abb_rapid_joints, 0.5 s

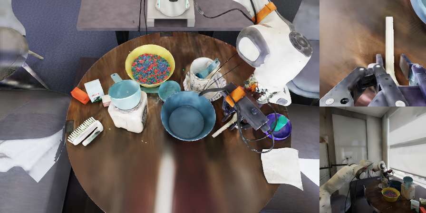R joints 6 48 20 -59 -36 108 -95, 776 170 14, 20 -28 -94, -80 -59 0, 33. Camera 1109 -60 798, -45 0 -89, -1 100 0
MoveAbsJ [6.5,48.4,20.3,-59.5,-36.5,107.8,-95.0], vmax, fine, tool0;
g_MoveTo 33.2;

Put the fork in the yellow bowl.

MoveAbsJ [6.6,48.9,20.4,-58.6,-36.9,107.5,-95.2], vmax, fine, tool0;
g_MoveTo 33.5;
